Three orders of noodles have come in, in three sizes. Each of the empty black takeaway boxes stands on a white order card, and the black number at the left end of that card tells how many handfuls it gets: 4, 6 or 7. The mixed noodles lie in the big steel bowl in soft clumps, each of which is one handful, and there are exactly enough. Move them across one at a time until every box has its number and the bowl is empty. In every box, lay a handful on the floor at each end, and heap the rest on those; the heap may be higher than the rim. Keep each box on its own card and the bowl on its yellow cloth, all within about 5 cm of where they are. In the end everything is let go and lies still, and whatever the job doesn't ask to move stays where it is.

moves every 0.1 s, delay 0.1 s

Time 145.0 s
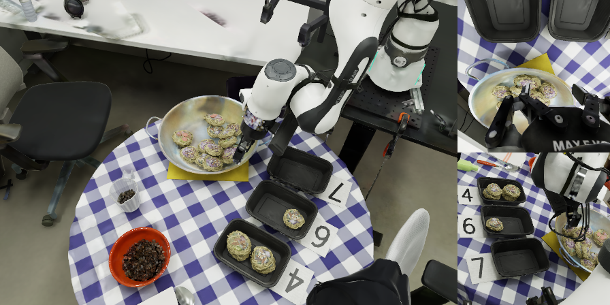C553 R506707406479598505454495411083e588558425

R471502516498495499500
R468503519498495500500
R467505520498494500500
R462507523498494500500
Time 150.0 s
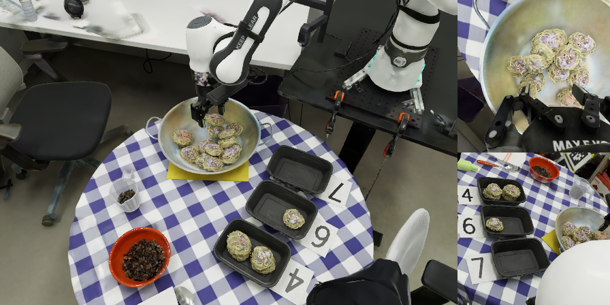C553 R484713444510598485426497432083e562567458

R515505504489523484500
R514509502489523483500
R513512501489524483500
R511517498490523484500
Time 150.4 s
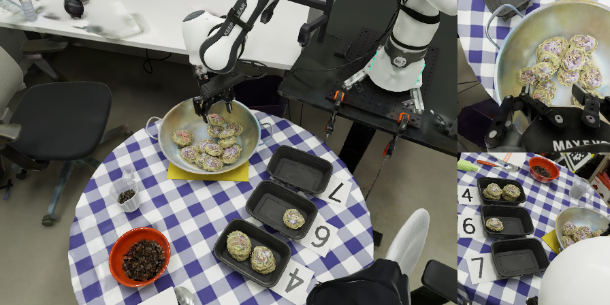C553 R490714446521594473414505449083e561569463

R509520495491521486500
R507524490493515490500
R505527486495510494500
R503526483497507497500
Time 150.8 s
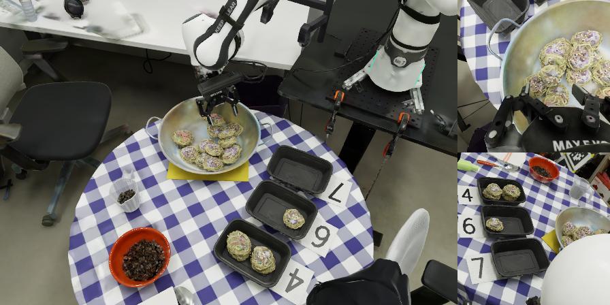C553 R494719447527589464409512461083e558573466

R502525483498505498500
R500522486498505500500
R498521489499505501500
R496519491499505501500
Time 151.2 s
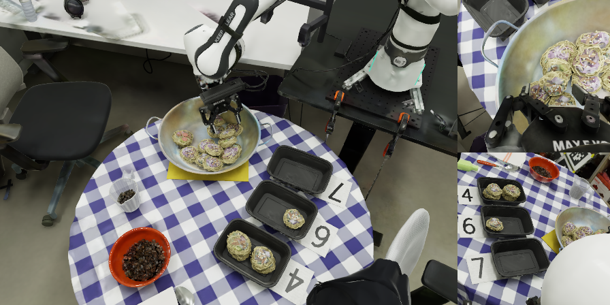C553 R497725443529588462409514462083e556577466

R496517492500504501500
R495515494500504502500
R494512495500504502500
R494510496500504502500
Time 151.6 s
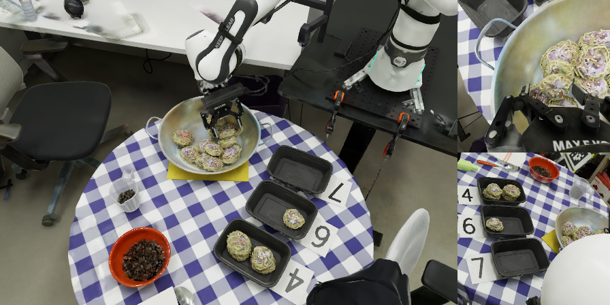C553 R497728441529588462409514462083e556579465

R494508496500504502500
R494507496500504502500
R494507497500504502500
R495506497500503501500
